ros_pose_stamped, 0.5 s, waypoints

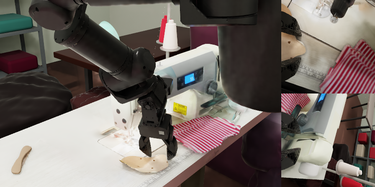R 278 -441 246, 76 32 -57, 40 -92 2, 33. L 273 42 9, 14 -31 -94, -91 -42 1, 51. Camera -257 693 570, 63 -67 -39, -73 -68 0
right_pose: {position: {x: 0.2784, y: -0.4411, z: 0.2460}, orientation: {x: -0.866, y: -0.185, z: -0.457, w: 0.088}}
right_gripper: {position: 0.0335}
left_pose: {position: {x: 0.2731, y: 0.0416, z: 0.0090}, orientation: {x: 0.831, y: -0.529, z: 0.144, w: 0.097}}
left_gripper: {position: 0.0508}

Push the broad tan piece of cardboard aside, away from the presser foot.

right_pose: {position: {x: 0.2781, y: -0.4411, z: 0.2458}, orientation: {x: -0.866, y: -0.185, z: -0.456, w: 0.087}}
right_gripper: {position: 0.0319}
left_pose: {position: {x: 0.2742, y: 0.0744, z: 0.0099}, orientation: {x: 0.831, y: -0.528, z: 0.145, w: 0.097}}
left_gripper: {position: 0.0505}
